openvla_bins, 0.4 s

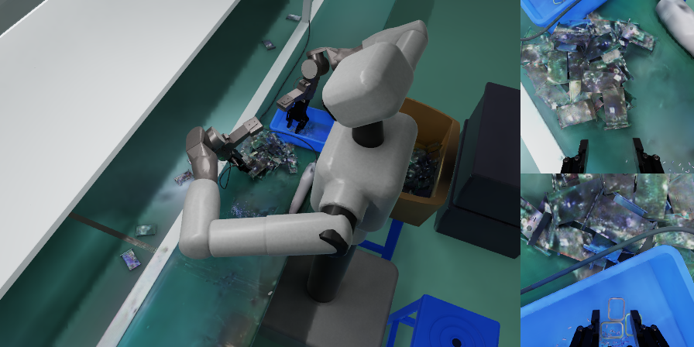R 127 -175 1593, -23 75 62, -70 -57 42, 34. L -56 -37 1412, 38 21 90, 55 74 -40, 50. Camera 1236, 0 -58 -81

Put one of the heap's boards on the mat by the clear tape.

118 97 91 106 122 172 192 128 128 128 128 128 128 180
